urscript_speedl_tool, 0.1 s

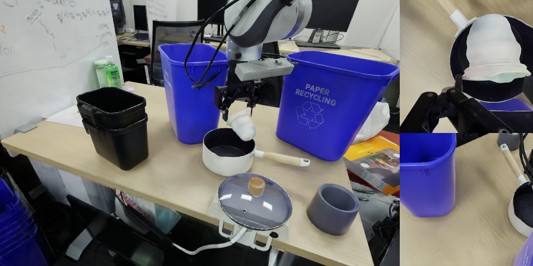R 118 293 550, 4 100 1, -93 4 -36, 75. Camera 459, 1 54 84, 100 -3 0

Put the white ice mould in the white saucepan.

speedl(in_tool([-0.053, 0.040, 0.006, -0.11, -0.02, 0.49]), a=5)
rq_move(67)
